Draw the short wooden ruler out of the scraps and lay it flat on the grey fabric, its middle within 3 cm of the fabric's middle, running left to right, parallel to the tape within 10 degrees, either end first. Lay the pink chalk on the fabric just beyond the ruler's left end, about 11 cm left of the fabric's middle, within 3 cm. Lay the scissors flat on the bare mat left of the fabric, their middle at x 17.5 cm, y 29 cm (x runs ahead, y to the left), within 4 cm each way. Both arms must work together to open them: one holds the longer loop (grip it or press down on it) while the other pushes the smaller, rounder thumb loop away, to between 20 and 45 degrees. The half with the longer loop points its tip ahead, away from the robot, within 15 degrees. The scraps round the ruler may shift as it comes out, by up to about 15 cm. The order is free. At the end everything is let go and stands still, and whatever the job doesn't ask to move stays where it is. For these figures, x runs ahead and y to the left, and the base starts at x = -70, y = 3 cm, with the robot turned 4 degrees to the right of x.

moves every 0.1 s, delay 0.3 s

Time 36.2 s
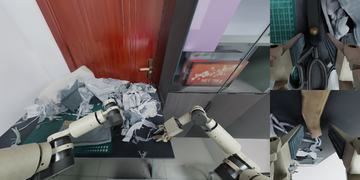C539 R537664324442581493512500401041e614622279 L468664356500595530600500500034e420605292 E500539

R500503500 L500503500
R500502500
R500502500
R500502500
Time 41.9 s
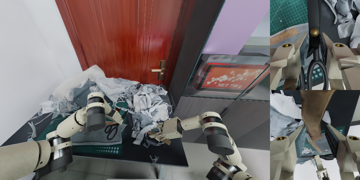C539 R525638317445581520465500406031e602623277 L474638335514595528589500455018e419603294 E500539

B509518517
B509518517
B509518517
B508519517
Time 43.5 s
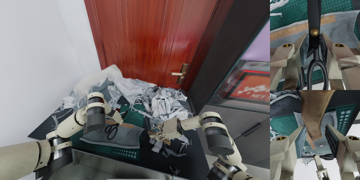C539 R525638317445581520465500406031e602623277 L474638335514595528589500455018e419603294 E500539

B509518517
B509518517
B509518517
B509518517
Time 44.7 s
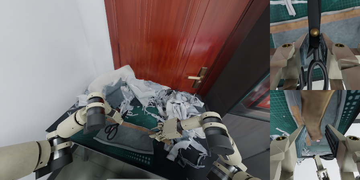C539 R525638317445581520465500406031e602623277 L474638335514595528589500455018e419603294 E500539

B509519517
B509519517
B509519517
B509518517
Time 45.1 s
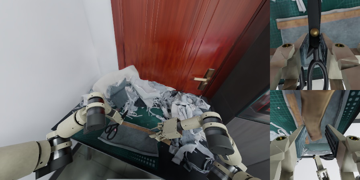C539 R525638317445581520465500406031e602623277 L474638335514595528589500455018e419603294 E500539

B509518517
B508518517
B508518517
B509518517
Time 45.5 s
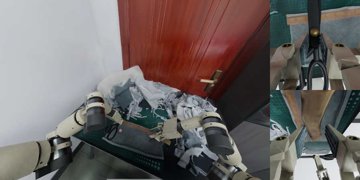C539 R525638317445581520465500406031e602623277 L474638335514595528589500455018e419603294 E500539

B509518516
B509518516
B509518517
B509518517
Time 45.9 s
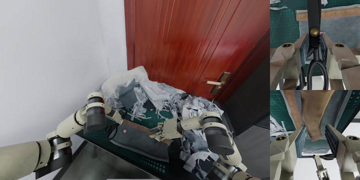C539 R525638317445581520465500406031e602623277 L474638335514595528589500455018e419603294 E500539

B509518517
B509518517
B509518517
B509518517
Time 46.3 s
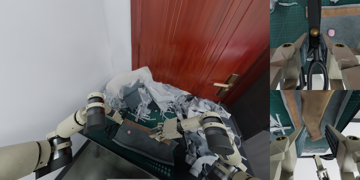C539 R525638317445581520465500406031e602623277 L474638335514595528589500455018e419603294 E500539

B509518517
B509518517
B509518517
B509518517
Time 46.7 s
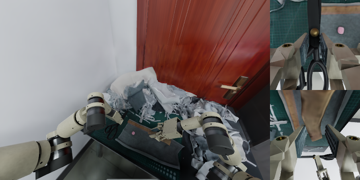C539 R525638317445581520465500406031e602623277 L474638335514595528589500455018e419603294 E500539

B509518517
B509518517
B509518516
B507513512
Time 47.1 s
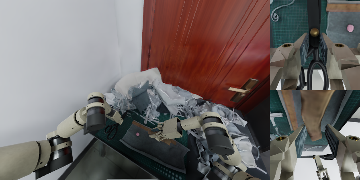C539 R525638317445581520465500406031e602623277 L474638335514595528589500455018e419603294 E500539

B505509508
B502505505
hold
hold
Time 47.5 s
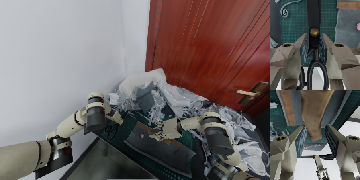C539 R525638317445581520465500406031e603623277 L474638335514595528589500455018e419603294 E500539

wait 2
R500506501e503503496
R501521502500501500490e511508488
R503538501500502500490e519514478
R507548498e523516472
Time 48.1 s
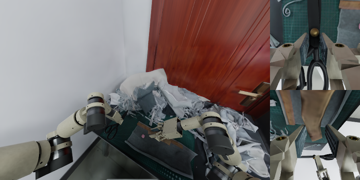C539 R525639318445581520465499406031e603623276 L474638335514595528589500455018e419603294 E500539

R508546495500500499490e521513473
R506531495e514507482
R503512497e505503493
R501503499
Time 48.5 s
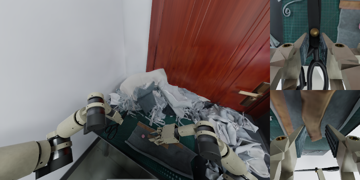C539 R527654318445580522462499407031e610628269 L474638335514595528589500455018e419603294 E500539

hold
hold
hold
L503513502e500508494
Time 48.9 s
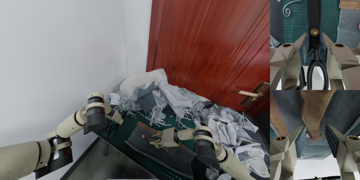C539 R528660317445581522462499407031e613630265 L474638335514595528589500455018e419604293 E500539

L508542504500500499490e502526480
L509563501500502499490e503537468
L505554497499503501490e503529472
L501524497e502511488
L500504499
L500500500
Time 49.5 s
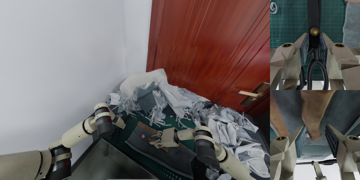C539 R528660317445581522463500407031e613630265 L477656337515595528588500453018e420613286 E500539

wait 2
R500501501 L501503503
R500503501501500499490 L501505507
R500504500 L500505509
R500504500 L500506509
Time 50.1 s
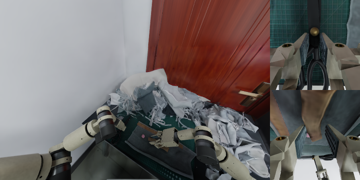C539 R528660317445581522463500407031e613630265 L477659336514595527588500452018e420615283 E500539

R500504501 L500506509
R500504500 L500505509500499500490
R500504500 L500505505
R500504500 L500506501
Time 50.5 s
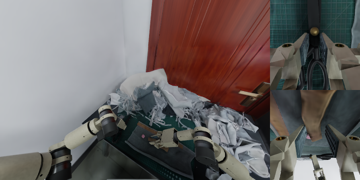C539 R528661317446581522463501407031e613630264 L478662340515595527588500452018e420614284 E500539

R500504500 L500505500
R500504500 L500504500
R500503500 L500503500
R500502500 L500502499
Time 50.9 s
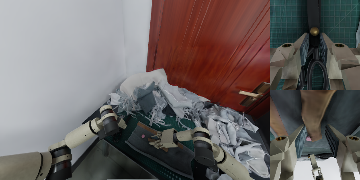C539 R528663317446581522463501407031e613630263 L478664342514595527588500453018e420614285 E500539

R500501500500501500514 L500501499500500500518
R500501500500501500512 L500500500500500500518
R499500500500500500509 L500500500500500500514
hold
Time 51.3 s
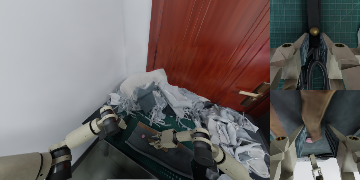C539 R528664317446581523463501407031e613631263 L478665342514595527588500453019e420614284 E500539

hold
hold
hold
R500492500500500500508 L500492500
